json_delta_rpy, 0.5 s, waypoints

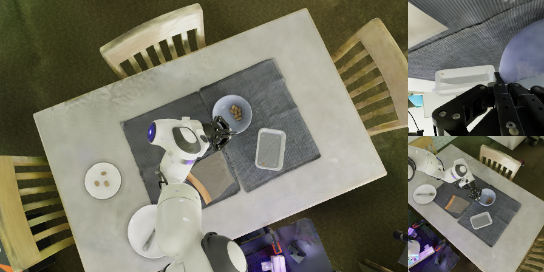R 584 -136 68, -23 -76 -61, 90 -40 17, 5. Camera 451 32 1294, 13 -5 -99, -38 -93 0

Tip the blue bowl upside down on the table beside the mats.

{"arm": {"position": {"x": -1.4, "y": -1.3, "z": 4.9}, "rotation": {"roll": 0.0, "pitch": 0.5, "yaw": 0.1}, "grip": 0.00}}
